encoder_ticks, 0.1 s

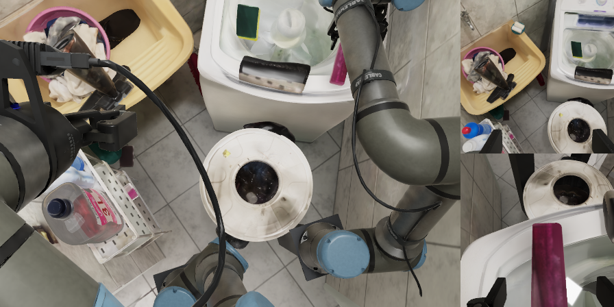R joints -104 -119 -75 -102 98 -164, 519 -444 968, -40 26 -88, 53 85 1, 88. L joints -64 -78 -41 -130 71 42, 358 151 1530, 46 -16 -87, -34 -94 0, 87. Camera 184 20 1970, 15 -5 -99, -31 -95 0
870,700,1191,888,3161,188,88,1322,1158,1584,569,2857,2531,87

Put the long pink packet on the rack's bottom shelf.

881,757,1098,997,3145,207,88,1322,1158,1584,569,2857,2531,87
